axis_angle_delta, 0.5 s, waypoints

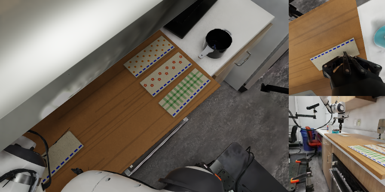R 620 378 79, -1 0 -100, 40 92 0, 0. Camera 325 141 907, 28 -26 -93, -68 -73 0

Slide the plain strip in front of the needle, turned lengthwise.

position: 0.0 0.0 -2.0; rotation: -0.99 0.16 0.02 0.4; gripper: 0.0
